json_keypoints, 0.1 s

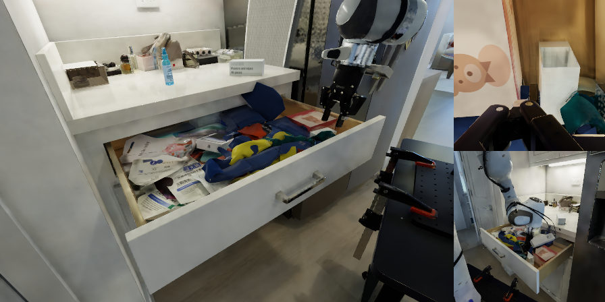R 386 -99 -93, 10 18 -98, -87 49 0, 52. Camera 249 602 194, 54 -67 -51, -79 -61 -5
{"arm": {"points": [374.0, -120.8, 25.0, 417.0, -117.1, -92.7, 354.2, -81.7, -92.4]}}

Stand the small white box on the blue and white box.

{"arm": {"points": [379.6, -116.7, -8.5, 422.5, -112.1, -126.2, 359.2, -77.2, -125.7]}}
